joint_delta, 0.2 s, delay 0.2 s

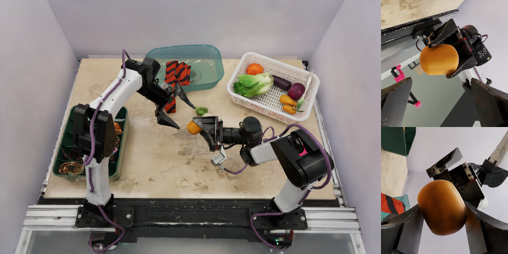R joints 27 99 28 73 -61 -99, 283 -12 198, 3 100 2, -18 -1 98, 55. L joints -20 118 105 -74 56 -48, 302 29 223, -26 -79 -56, 55 -60 59, 85. Camera -154 6 977, 48 0 -88, 1 -100 0

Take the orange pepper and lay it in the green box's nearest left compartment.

R498502503530487492486 L496510493499517497501
